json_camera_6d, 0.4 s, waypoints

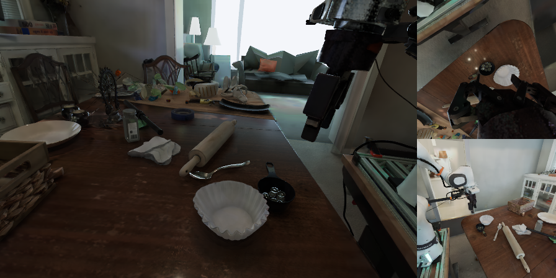R 189 -9 378, -13 89 44, -65 26 -72, 88. Camera 334, 5 -91 -42
{"arm": {"position": [0.189, -0.009, 0.378], "rotation": [0.753, 0.380, -0.538, -0.645, 0.264, -0.717], "gripper": 0.088}}

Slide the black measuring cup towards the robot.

{"arm": {"position": [0.176, 0.012, 0.437], "rotation": [0.437, 0.442, -0.784, -0.895, 0.130, -0.426], "gripper": 0.067}}
